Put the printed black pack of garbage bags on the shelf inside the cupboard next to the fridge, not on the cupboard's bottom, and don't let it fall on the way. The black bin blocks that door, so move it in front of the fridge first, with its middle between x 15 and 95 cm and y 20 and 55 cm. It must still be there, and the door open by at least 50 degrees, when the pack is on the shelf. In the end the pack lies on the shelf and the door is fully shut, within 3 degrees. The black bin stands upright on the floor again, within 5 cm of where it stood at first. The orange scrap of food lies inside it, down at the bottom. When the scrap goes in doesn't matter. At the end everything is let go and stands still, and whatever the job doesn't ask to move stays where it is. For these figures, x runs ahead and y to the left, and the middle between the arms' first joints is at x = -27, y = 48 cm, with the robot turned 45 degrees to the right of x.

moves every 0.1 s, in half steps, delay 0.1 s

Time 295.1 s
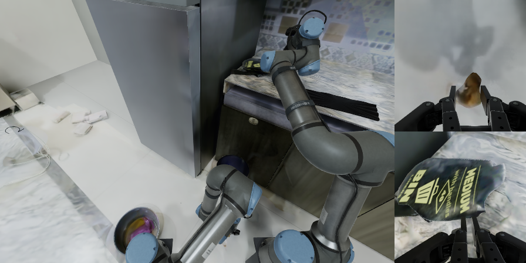C546 R610606479512571570599500483009 L543837327499600500590500455036

R499506502
R499506502
R499504502
hold
hold
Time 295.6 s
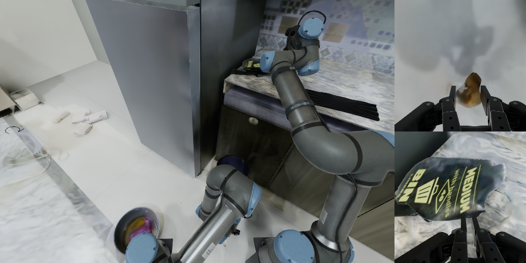C546 R610607480512571570599500483009 L543837327499600500590500455036

hold
hold
R507506529506500499500 L501478504500490500490
R512512557510500500500 L500456508500478502490
R520522600518500498500 L502420516500460502490
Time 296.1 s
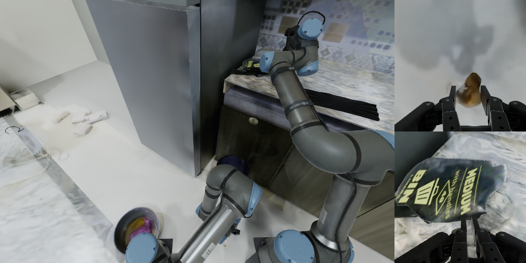C546 R610608484512569572599500484009 L543833328499600500592501461036

R525526619522500497500 L501402520501450504490
R524536614522500497500 L503388522501444504490
R522540589518502498500 L503388522501444504490
R511544545508502498500 L503386522501444504490
